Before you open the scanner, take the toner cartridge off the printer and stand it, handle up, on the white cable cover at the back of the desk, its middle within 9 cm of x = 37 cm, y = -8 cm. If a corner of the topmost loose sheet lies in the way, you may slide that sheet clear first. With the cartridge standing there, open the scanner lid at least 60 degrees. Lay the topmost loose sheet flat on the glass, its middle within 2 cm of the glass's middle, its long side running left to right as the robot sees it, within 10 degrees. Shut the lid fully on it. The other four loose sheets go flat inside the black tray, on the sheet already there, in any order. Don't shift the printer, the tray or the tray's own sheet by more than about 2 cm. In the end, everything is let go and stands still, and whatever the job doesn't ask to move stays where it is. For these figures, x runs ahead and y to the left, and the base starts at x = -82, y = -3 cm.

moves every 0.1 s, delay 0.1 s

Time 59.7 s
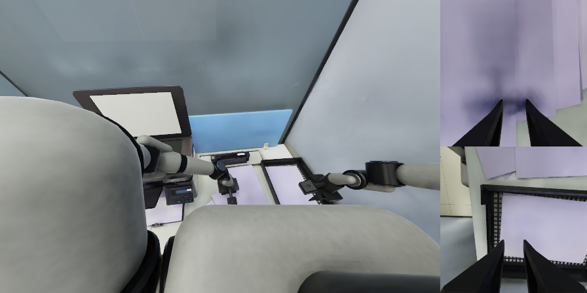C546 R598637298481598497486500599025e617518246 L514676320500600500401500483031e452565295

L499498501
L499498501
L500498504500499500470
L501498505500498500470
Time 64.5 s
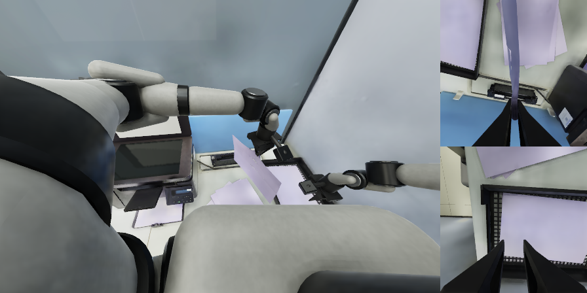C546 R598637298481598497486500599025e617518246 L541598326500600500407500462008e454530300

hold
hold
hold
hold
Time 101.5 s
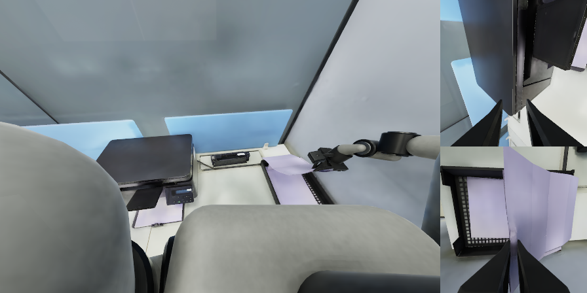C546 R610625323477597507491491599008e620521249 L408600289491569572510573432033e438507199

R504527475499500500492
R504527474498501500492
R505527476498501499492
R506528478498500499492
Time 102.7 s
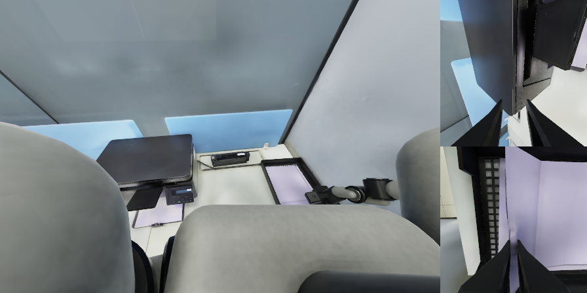C546 R613660296478598499490499600008e622535254 L408600289491569572510573432033e438507199

R502526491
R501524496
R501524501
R500515502502500499518
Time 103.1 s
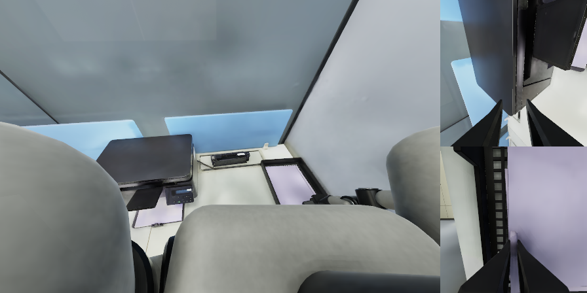C546 R613671291478597497491501600008e622542256 L408600289491569572510573432033e438507199

R500505501501500499518
R502500502501500499515
R503500502
R503500502
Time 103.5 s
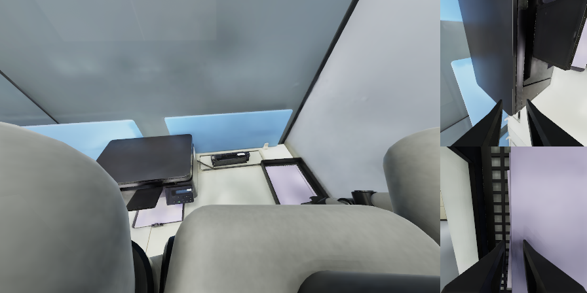C546 R613674291478597496490501600024e622545257 L408600289491569572510573432033e438507199

R503500502
R503500502
R500476502
R498453501
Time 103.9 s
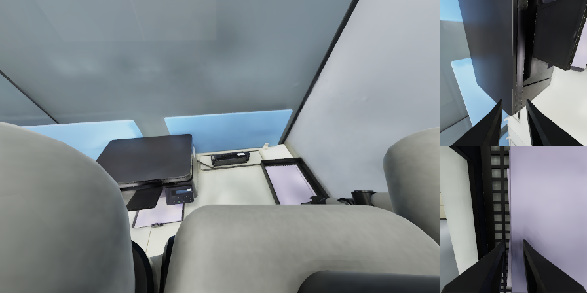C546 R612673291478598497490501600024e622543256 L408600289491569572510573432033e438507199

R493441508
R493444513501502497500
R480447515500501498500
R475449516500501498500
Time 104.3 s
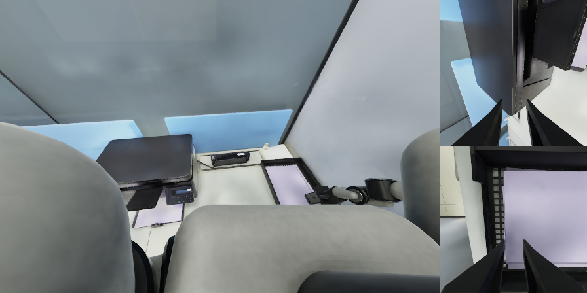C546 R608652295480598499490499599024e622528250 L408600289491569572510573432033e438507199

R475450518
R476450516499501498500
R476451515499501498500
R474450517500500498500
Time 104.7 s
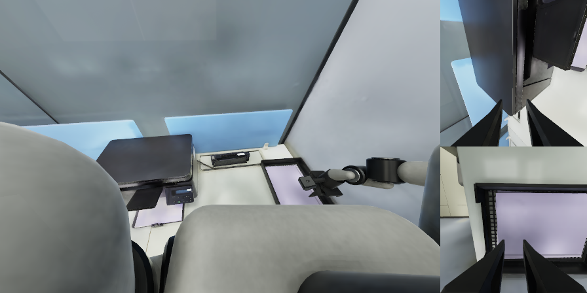C546 R597633302482598499490500600024e620518244 L408600289491569572510573432033e438507199

R475451517
R475449519501500498500
R485469510
R494489502
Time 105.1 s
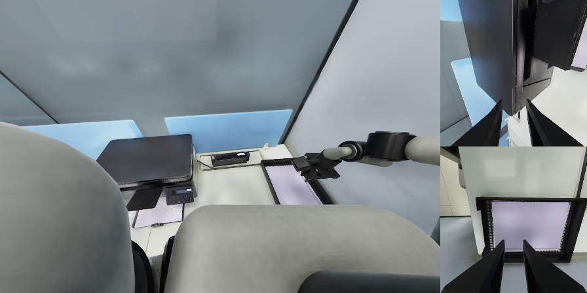C546 R587614310485599500489498599024e618513240 L408600289491569572510573432033e438507199

R502501496
R501502495497501500500
R502502495497501500500
R502501496
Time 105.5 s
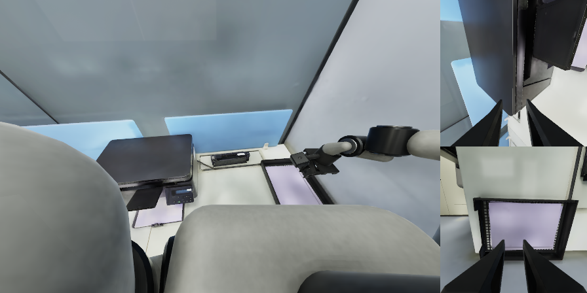C546 R586612311486599501489497599024e618513240 L408600289491569572510573432033e438507199

R501501498
hold
hold
hold
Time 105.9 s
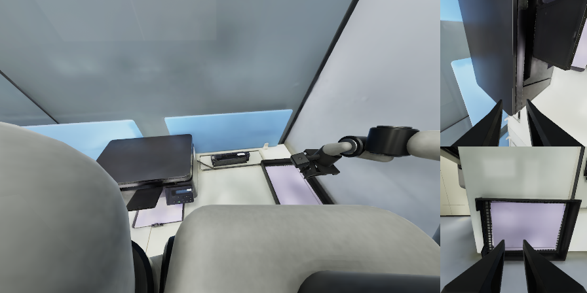C546 R586613310485599500489499599024e618513240 L408600289491569572510573432033e438507199

hold
hold
hold
hold
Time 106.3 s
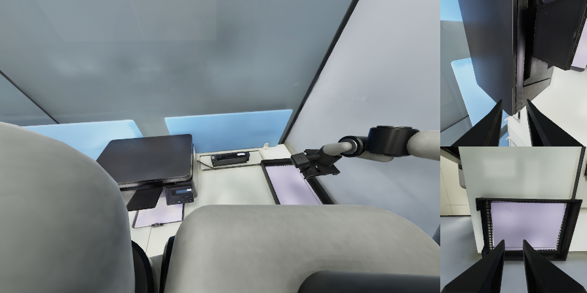C546 R586613310485599499490499599024e618513240 L408600289491569572510573432033e438507199

hold
hold
hold
hold
